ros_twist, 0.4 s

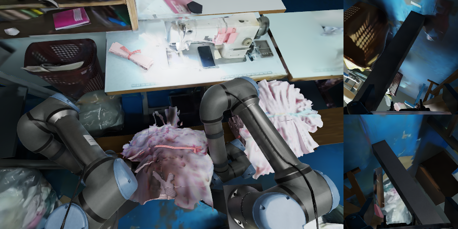R 147 -145 -256, -41 75 -52, -85 -10 52, 88. L 135 86 -262, -27 -80 -53, 88 2 -47, 87. Camera 95 22 792, 38 -4 -92, -4 -100 3

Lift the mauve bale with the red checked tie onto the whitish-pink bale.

right_twist: {linear: {x: 0.003, y: -0.003, z: -0.011}, angular: {x: -0.01, y: -0.09, z: 0.03}}
right_gripper: {position: 0.088}
left_twist: {linear: {x: -0.003, y: -0.005, z: -0.012}, angular: {x: 0.02, y: -0.10, z: 0.03}}
left_gripper: {position: 0.087}
